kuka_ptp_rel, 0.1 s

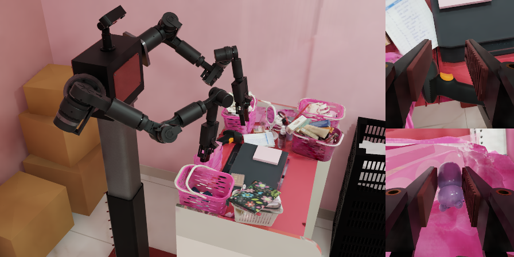R joints -27 100 66 -54 24 113 67, 395 -34 75, -6 -20 -98, -23 -95 21, 26. L joints 32 77 -65 -93 -42 116 -54, 510 249 179, 21 -4 -98, -16 -99 1, 35. Camera 869 -1471 1321, -29 77 -56, 94 35 0

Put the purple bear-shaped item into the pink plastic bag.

R: PTP_REL {A1 0.32, A2 0.23, A3 0.24, A4 0.71, A5 -0.24, A6 -0.03, A7 0.53}
R: GRIP(21.9)
L: GRIP(36.5)
